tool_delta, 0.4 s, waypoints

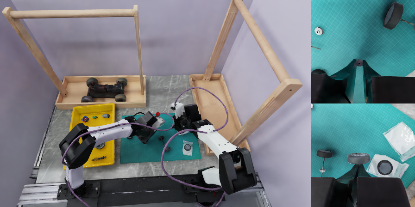R 122 891 452, -46 74 49, 79 9 60, 1. L -44 930 397, 29 92 26, 68 -1 -73, 12. Camera 972, 1 82 57, 100 -1 0

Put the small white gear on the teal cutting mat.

R526492496522532462499 L475498507500493500514
